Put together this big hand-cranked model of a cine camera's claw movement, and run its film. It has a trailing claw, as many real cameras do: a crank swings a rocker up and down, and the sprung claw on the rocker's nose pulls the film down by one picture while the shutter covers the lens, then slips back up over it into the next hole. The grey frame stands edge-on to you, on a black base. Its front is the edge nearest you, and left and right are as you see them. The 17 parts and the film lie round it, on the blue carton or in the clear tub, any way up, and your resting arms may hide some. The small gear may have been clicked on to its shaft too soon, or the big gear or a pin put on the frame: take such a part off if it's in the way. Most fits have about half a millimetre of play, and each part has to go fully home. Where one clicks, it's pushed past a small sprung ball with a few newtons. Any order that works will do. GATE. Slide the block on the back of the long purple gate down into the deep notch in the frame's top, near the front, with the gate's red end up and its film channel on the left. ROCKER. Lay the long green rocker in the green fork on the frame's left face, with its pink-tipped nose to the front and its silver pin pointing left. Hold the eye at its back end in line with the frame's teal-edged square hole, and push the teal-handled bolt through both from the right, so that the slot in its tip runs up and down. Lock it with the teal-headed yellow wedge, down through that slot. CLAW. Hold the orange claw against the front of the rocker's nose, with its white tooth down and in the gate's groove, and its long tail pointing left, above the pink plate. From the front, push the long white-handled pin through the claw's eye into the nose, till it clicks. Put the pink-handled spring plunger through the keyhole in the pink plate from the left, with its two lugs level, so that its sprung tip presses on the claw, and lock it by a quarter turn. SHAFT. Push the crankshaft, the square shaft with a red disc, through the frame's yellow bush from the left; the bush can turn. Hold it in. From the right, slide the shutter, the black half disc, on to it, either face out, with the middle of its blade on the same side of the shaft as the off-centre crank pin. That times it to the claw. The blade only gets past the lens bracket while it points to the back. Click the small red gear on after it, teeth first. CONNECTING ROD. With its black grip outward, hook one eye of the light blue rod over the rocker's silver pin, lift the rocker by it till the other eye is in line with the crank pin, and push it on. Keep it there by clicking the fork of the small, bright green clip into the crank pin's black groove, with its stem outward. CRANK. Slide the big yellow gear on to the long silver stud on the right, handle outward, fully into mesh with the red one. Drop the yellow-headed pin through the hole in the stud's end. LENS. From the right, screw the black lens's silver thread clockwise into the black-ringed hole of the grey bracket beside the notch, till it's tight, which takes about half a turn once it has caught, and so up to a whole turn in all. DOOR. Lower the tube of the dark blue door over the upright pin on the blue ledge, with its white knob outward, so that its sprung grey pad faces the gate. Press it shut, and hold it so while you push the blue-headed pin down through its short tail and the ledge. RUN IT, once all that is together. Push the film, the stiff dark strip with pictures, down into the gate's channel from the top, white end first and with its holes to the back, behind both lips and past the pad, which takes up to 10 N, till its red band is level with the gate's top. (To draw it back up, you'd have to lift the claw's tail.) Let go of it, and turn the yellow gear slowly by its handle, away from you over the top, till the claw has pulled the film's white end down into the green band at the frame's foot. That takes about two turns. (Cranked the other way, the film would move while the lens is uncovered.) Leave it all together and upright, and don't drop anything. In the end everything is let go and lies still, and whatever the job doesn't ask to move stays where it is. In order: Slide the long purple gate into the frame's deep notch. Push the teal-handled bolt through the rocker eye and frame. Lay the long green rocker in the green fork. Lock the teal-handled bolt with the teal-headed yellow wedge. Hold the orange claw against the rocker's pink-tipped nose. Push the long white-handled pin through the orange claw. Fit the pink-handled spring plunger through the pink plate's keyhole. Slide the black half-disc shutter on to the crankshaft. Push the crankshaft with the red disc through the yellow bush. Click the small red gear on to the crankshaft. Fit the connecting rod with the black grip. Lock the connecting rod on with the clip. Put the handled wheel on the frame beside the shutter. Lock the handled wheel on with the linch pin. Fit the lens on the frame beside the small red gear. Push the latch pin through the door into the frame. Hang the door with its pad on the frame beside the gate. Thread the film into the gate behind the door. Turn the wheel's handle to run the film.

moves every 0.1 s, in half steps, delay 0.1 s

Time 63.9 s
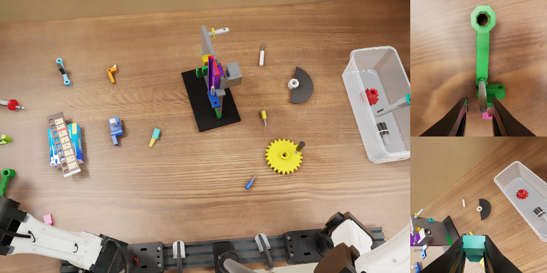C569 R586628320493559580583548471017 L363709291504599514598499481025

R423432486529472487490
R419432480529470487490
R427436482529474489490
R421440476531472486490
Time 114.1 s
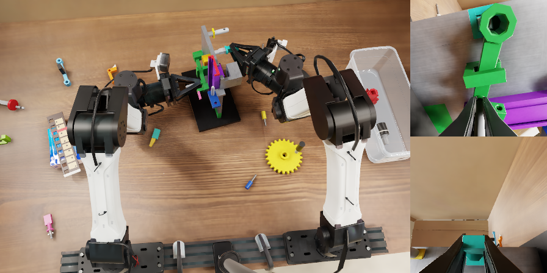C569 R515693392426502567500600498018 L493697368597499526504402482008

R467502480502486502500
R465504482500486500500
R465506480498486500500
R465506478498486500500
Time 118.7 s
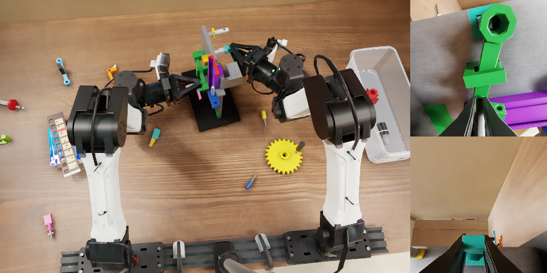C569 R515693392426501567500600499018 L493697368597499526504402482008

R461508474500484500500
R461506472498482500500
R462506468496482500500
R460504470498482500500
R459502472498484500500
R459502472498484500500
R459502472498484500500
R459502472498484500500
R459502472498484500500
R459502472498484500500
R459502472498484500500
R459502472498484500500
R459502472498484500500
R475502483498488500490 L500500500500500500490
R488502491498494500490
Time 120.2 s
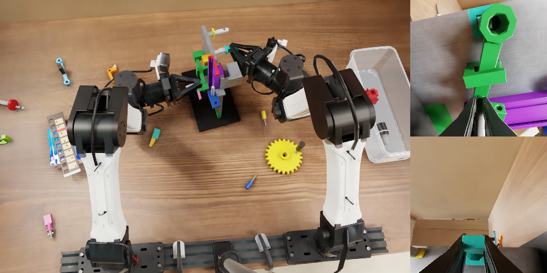C569 R515693392426501567500600499018 L493697368597499526504402482007

R496500496500496500490 L500500500500500500493
R502500500500500500490 L500500500500500500493
R502500502 L500500500500500500493
hold
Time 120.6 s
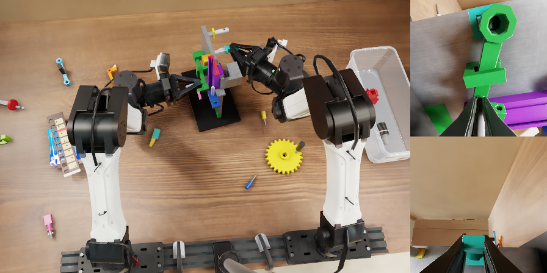C569 R515693392426501567500600499017 L493697368597499526504402482007

hold
R502500500498502500490 L504498500496500500493
R500500500498504500490 L508496498492502498493
R506500502 L506496498488502495493
R514500505498506500490 L504494498484504495493
R514500505498506500490 L504496498486504495493
R514500505498506500490 L500494502486502495493
R516500505498506500490 L496494504484502495493
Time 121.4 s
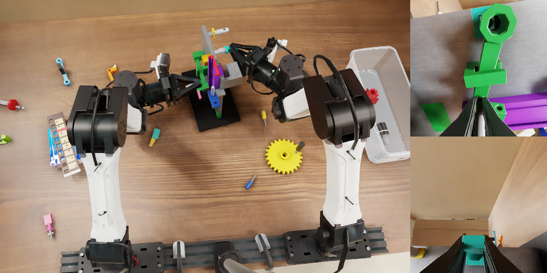C569 R515693392426501567500600499017 L493697368597498526502401487007

R516500505498506500490 L496492502484502495493
R514500505498506500490 L498492502482504495493
R514500505498506500490 L500492500484504495493
R516500505498506500490 L500492500486504495493
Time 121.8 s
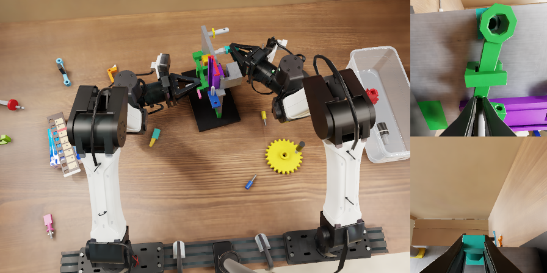C569 R515693392426501567500600499017 L493696368597498525500400494007

R514500505498506500490 L500492500488504497493
R514500505498506500490 L500494500490504497493
R514500505 L500494500494504498493
R514500505 L500494500496504498493
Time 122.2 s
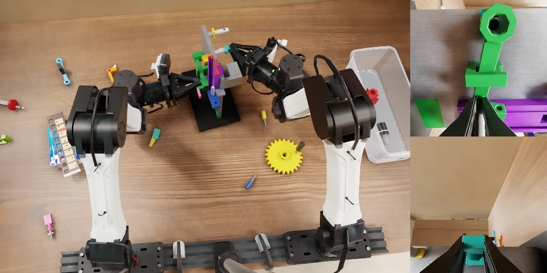C569 R515693392426501567500600498017 L493696368597498525499400499007

R512500505 L500494500
R510500505 L500494500
R508500504 L502496500
R506500502 L500494502
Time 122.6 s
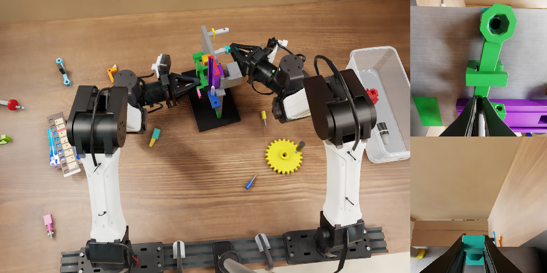C569 R516693392426502568500600498017 L493696368597498524498400502007

R504500502 L500496502
R504500502 L500496504
L500498504
hold
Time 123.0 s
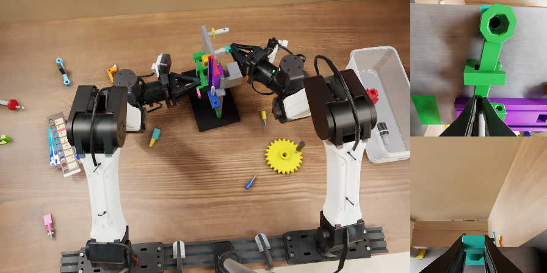C569 R516693392427502568500600498018 L493695368597498523498400501007

hold
hold
hold
hold
R496500500500500500508 L500502502500500500508
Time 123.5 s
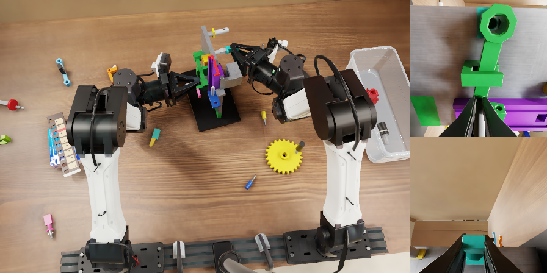C569 R516693392427502568500600498018 L493695368597498523498400501007

R490500497
R486500495500498500500
R486500495
R488500497
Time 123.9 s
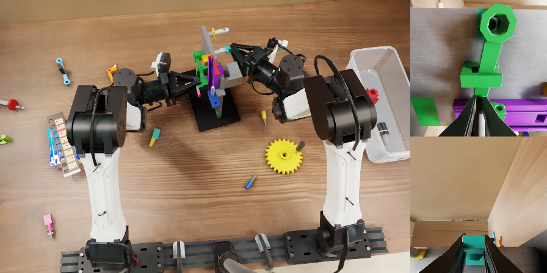C569 R516693392427502568500600497018 L492695368597498523498400500008

R488500497
R486500497
R484500495
R482500495
R478500493
R474500493
R470500490
R468500490
R462500490
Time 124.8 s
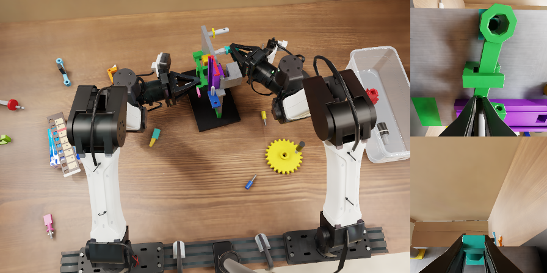C569 R515693392427502568500600497018 L492695368597498523498400501008

R459500488
R455498486
R457498486
R463498488502494500500
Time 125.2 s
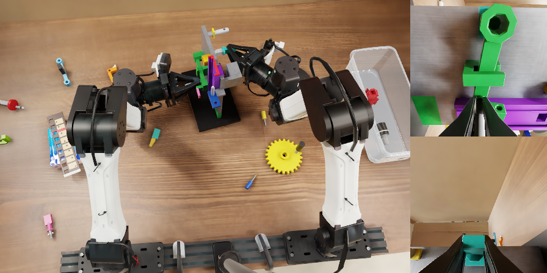C569 R513693391428502569500600497018 L492695368597498522498400501008

R470500490502494500500
R472498491502494500500
R472500491
R472500491502494500500
R474498491502494500500
R476500491
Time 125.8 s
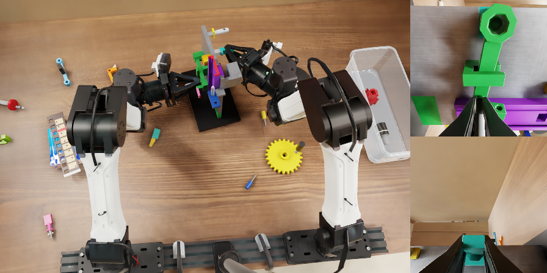C569 R512693391428502569500600497018 L492695368597498522498400501008

R478500493
R480500493
R484500495
R488500495
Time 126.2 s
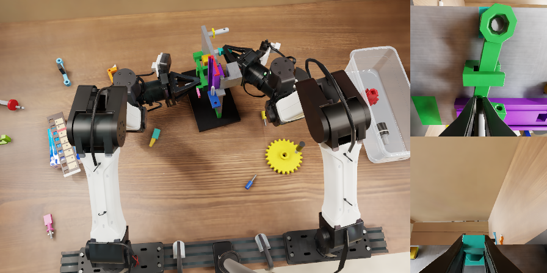C569 R510693391428502569500600497018 L492695368597498522498400501008

R490500495
R490500495
R492500496
R492500498
R490500497
R488498495 L500500502
R494498500502498500500 L500500502500498498514
R502498502 L500500502500498498511
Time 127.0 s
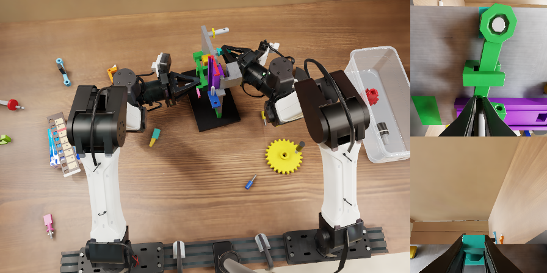C569 R510693391427502569500600497018 L492695368597497523498400499013

R504500504 L500502500498500500505
R498500502 L502508498
R492500498 L502506496
R492498498 L502504496
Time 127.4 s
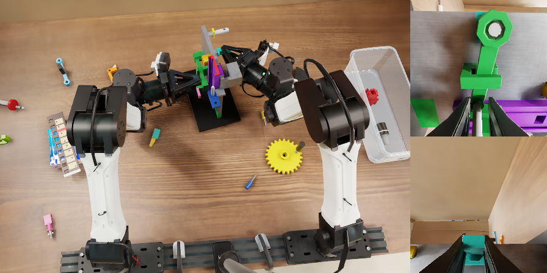C569 R510693391427502569500600497018 L492695369597497524497400500019

R492498498 L500504496
R492498498 L500502496
R490498497 L500502498
R490498497 L500502498
R490498499
R490498499
R488498499504498500500
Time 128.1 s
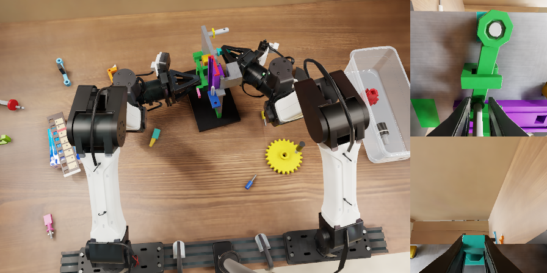C569 R510693391427502569500600497018 L492695369597497524497400500019

R488500497
R488500497
R488500495
R488500495
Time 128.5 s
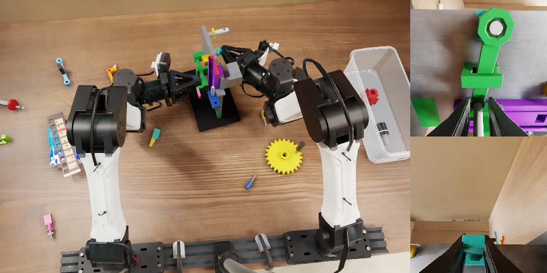C569 R509693391427501569500600498018 L492695368597498523497400500019

R486498495
R486498495498498498500
R486496495
R484496495
R482496493
R478498493
R478498493
R478498491
R480498491
R480498491
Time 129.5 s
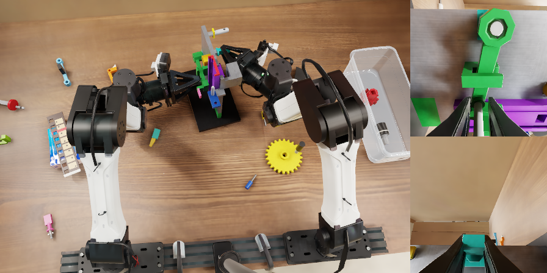C569 R509693391428501570500600498018 L492695368597498523497400500019

R480498491
R480498491
R480498491
R480498491
R486498493
R492498496
R496498498
R502498500500498498500
R506500500
R512500503
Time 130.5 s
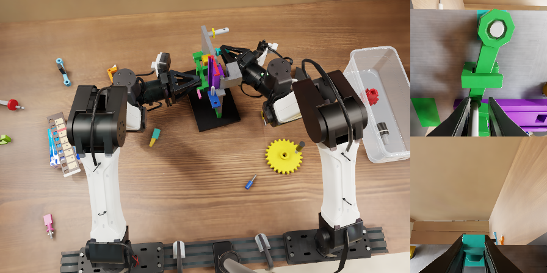C569 R509693391428501569500600498018 L492695368597498523497400500019

R508500502
R502500498498498500500
R498500496
R494500494498496498500
R494500494
R494500494
R494498494
R494498494
R492498496
R492498496
R492498496
R492500496500496500500
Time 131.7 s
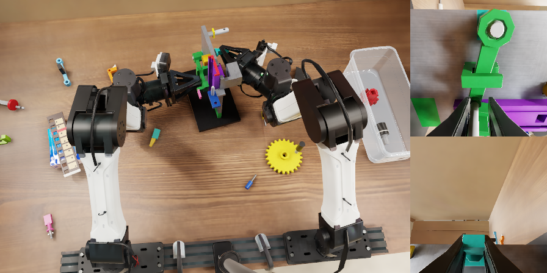C569 R508693391427501569500600498018 L492695368597498523497400500019

R492500494
R494502494
R494502494502498500500
R494502492
R494502492
R494500492
R492498494
R492498494498498500500
R492500494
R492500494
R492500494
R492500494
R492500494
R494500494
R494500494
R494500494
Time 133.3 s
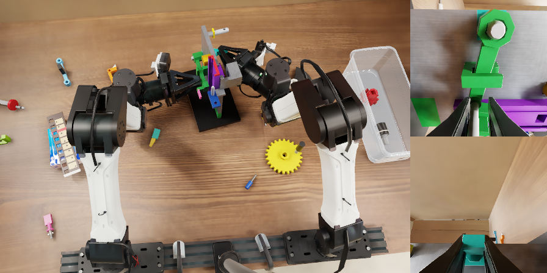C569 R508693390427501568500600498018 L492695368597498523497400500019

R494500494
R494500494
R498500500
R502500504500500500500
R504500506
R504500506
R510500509
R508500504
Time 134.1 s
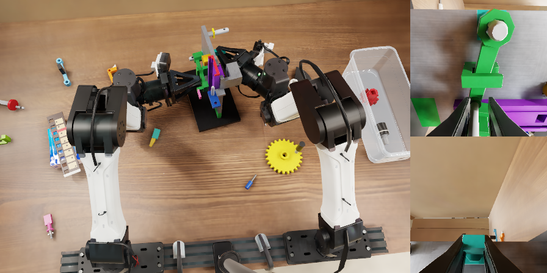C569 R506693390426501567500600498018 L492695368597498523497400500019

R502500502
R498500498
hold
R498500498
R496500498
R494500498
R494500498
R490500495
R488500495
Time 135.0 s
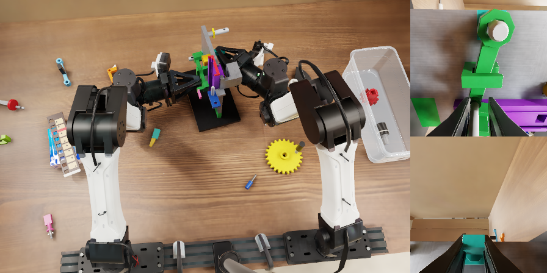C569 R506693390426502567500600498018 L492695368597498523497400500019

R486500493500500500500
R482500493
R484500493
R486500493
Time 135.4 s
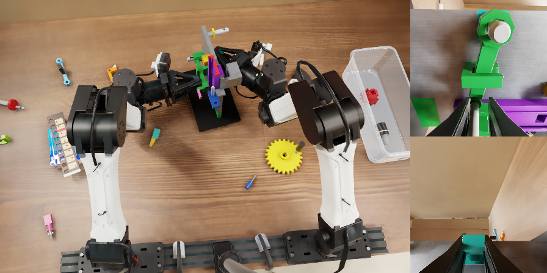C569 R505693390426502568500600498018 L492695368597498523497400500019

R488500493
R488500493
R488500493
R488500493
R488500493
R488500493
R488500493
R488500493
R494500498 L478502495
R500498502 L454504490
R500498500500500500514 L432500490500494502500
R498498500500500500511 L422500492500490504500
R510500509500506500505 L422494494504484508500
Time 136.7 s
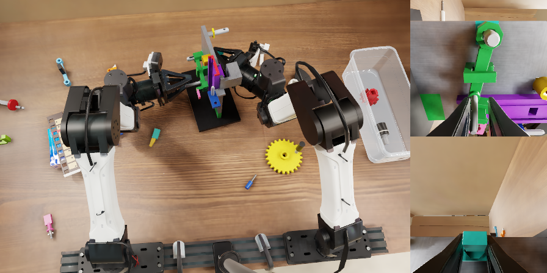C569 R500693387422501562500600498030 L483697369596498528498400502019

R531500522500514500500 L424474496513480513500
R533500524500514500500 L443446483527480521500
R533502524500514500500 L459432472537480528500
R552502511500514500500 L472424460544478538500
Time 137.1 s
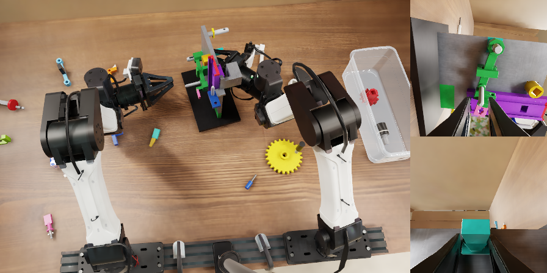C569 R500693387422501563500600498029 L473695367593506537503400508019

R570502498500516500500 L474424457546476544500
R582500496498518496500 L470426456546472548500
R588496503494520494500 L468430458545472550500
R589486523495526488500 L466438456541472550505
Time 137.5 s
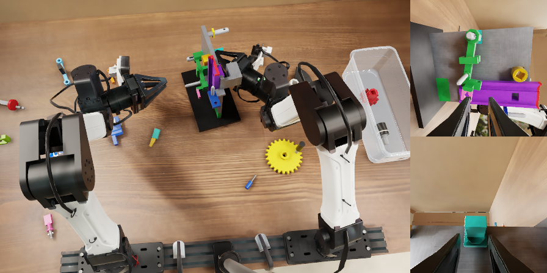C569 R507692386424501566500600499029 L470683359585518549523403497019

R590490539493530484500 L464444456535470550505
R572496534495526486500 L473464471528478538500
R576492540497530484500 L477472475524482533500
R583488550497536482500 L479482471516482531500
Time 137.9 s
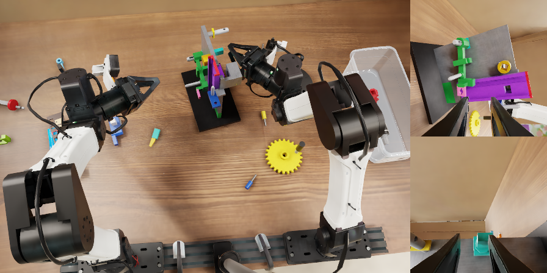C569 R515691389429510570506600492029 L467674354575527561542410488023

R593474561499538480500 L482476463515482529500
R600460571503542478500 L482462465520482531506
R604460572503542476500 L480466463518480531506
R603464567503542476500 L478472465516480531500
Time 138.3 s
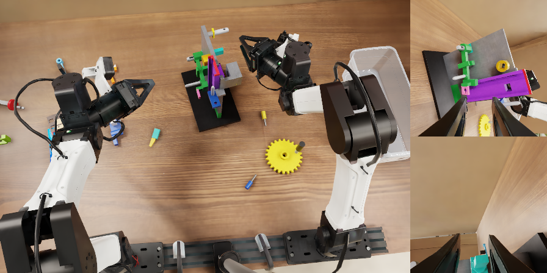C569 R525689397440519578514598486029 L464668349565532569555417487029

R605466568503542476500 L478474465514480533500
R607466566501542476500 L480474463514480533500
R607466564501542476500 L480472465516480533500
R566448539503530484500 L478468465516480533505
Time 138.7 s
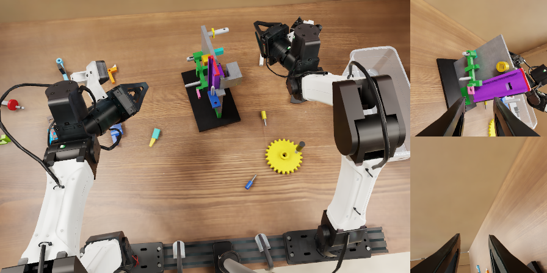C569 R535686406453527584521596481029 L462661343553536577567427488029

R523432515504518492500 L476472463514478533505
R502430500504512496500 L478474469514480531500
R482428491504506502500 L477468471516480531500
R471434484502502506500 L475468471514480531500
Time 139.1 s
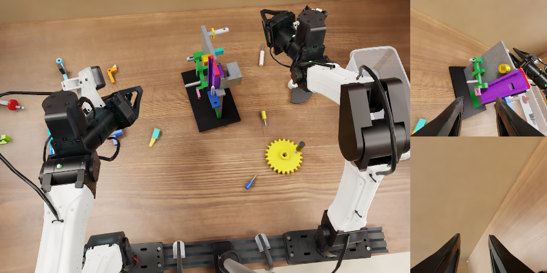C569 R534677407455527585523596482029 L460657337540538583578438491033

R467438480499500510500 L476462469516480533500
R463436478499498512500 L473452471518480533506
R461432478499496514500 L471444470520478533506
R459432478499496514500 L471440472520478533500
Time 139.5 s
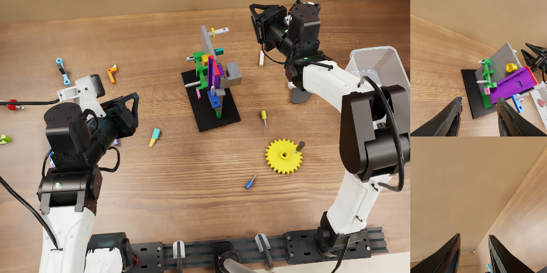C569 R525668402449525582519597482029 L458653332528540587586450495039

R457432476499494514500 L470442470520478533500
R457434474497494514500 L468442470520476533500
R457434476497494514500 L468444468518476531500
R457432476499494516500 L468442466518476531505
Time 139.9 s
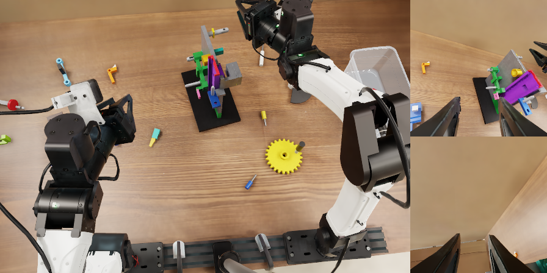C569 R515658397441522578514598483029 L456646327515536592593463499039

R455432476499494516500 L464442466518474531505
R457436476497494516500 L464444466518474531500
R457434476497494514500 L462446466518472531500
R457434476497494514500 L460444464518472531500
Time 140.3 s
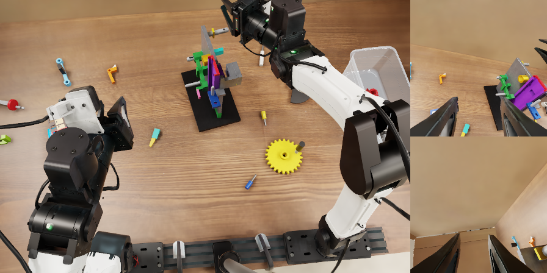C569 R505649392434518573508598484029 L454639322503530595597477505043

R457432476497494514500 L458444462518472531500
R457432476497494516504 L454446462516472531500
R457432476497494516500 L452448461517472529500
R457436476495494516500 L450450463517474529500
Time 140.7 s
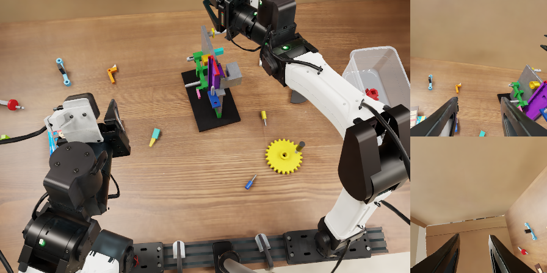C569 R495639387427513567502599484032 L451633317490523597599490512043

R457436476495494514500 L445468473513480521500
R457434476495492516500 L445482481507486514500
R457436478497494516500 L452492490506496508500
R453454474496494508500 L468500492506508506500
